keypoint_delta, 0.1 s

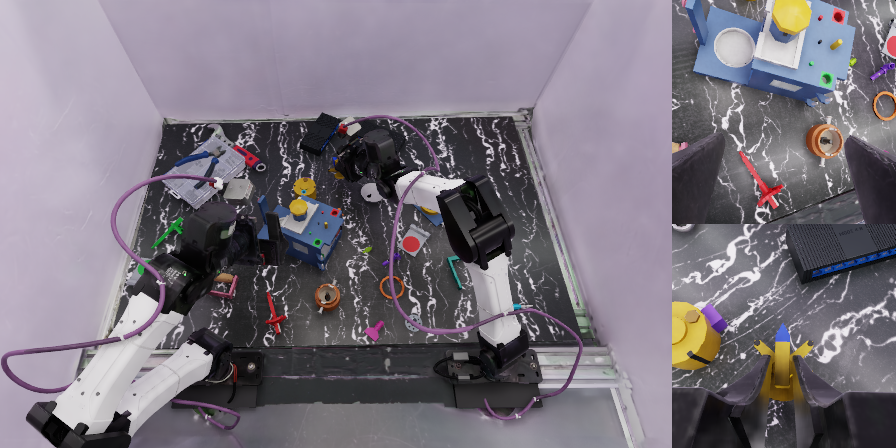R 0 876 691, -64 40 66, 72 0 70, 15. L -155 731 384, 34 58 74, 94 -25 -23, 86. Camera 962, -1 87 50, 100 1 0

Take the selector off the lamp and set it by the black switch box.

R507518514516498520496498497 L500500500
